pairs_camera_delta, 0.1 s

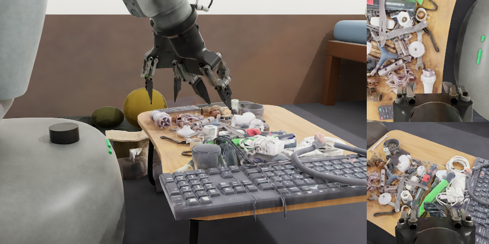R 64 -37 692, 41 67 61, 68 22 -70, 51. L -50 -58 912, -4 93 36, -92 11 -38, 61. Camera 289, 0 -96 -29

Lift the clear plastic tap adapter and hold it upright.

R: grip=-1 | L: position x=+0 y=+12 z=+4 rotation rx=+0.1 ry=+0.4 rz=+0.2 grip=-2
